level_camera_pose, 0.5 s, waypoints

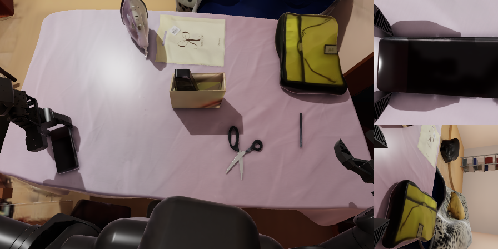R 483 635 169, -27 28 92, 96 1 28, 94. L -496 850 235, 2 100 -3, -94 0 -35, 78. Camera 852, 0 96 29, 100 0 0
R621659292473528592596501528094 L376712309502600497406500465078

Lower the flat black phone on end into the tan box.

L376703308494599516406500465036
